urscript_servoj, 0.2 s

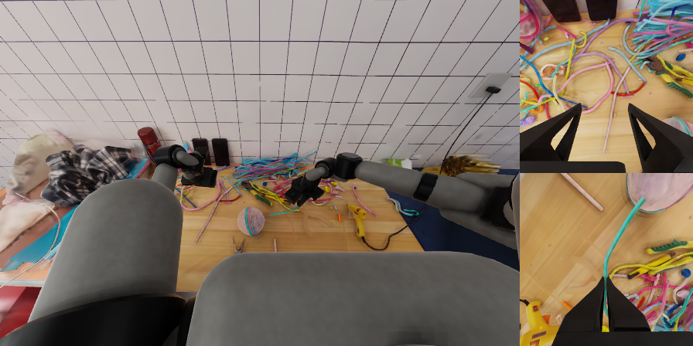R joints -35 49 -55 -111 -25 3 -76, 420 -90 98, -17 18 -97, 76 65 -1, 3. L joints 0 29 10 -122 51 89 20, 501 281 133, 41 -3 -91, -9 -100 -1, 74. Torso joints 665. Base. Camera 63 60 631, 70 0 -71, 0 -100 -1
servoj([-0.6044, 0.8615, -0.9517, -1.9325, -0.4440, 0.0491, -1.3342]) # right
rq_move(245) # right
servoj([0.0047, 0.5149, 0.1676, -2.1300, 0.8904, 1.5596, 0.3408]) # left
rq_move(46) # left
set_torso([0.665])
set_base([0.000, 0.000, 0.0000])

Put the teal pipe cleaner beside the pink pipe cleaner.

servoj([-0.6044, 0.9071, -0.9229, -1.9540, -0.3948, 0.1562, -1.3044]) # right
rq_move(255) # right
rq_move(43) # left
set_base([0.000, 0.000, -0.0006])
